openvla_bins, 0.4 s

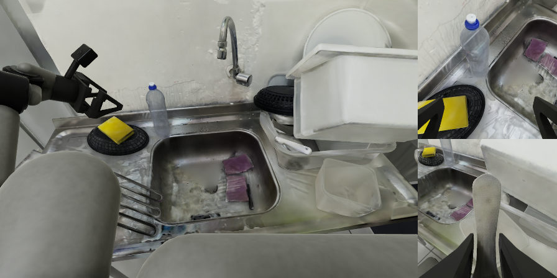R 425 81 381, -60 -31 73, 77 -47 44, 25. L -266 -107 555, 55 5 83, 70 51 -50, 89. Base. Camera 573, 0 -69 -73

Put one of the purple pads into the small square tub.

128 128 128 128 128 128 0 128 128 128 128 128 128 255 130 112 125
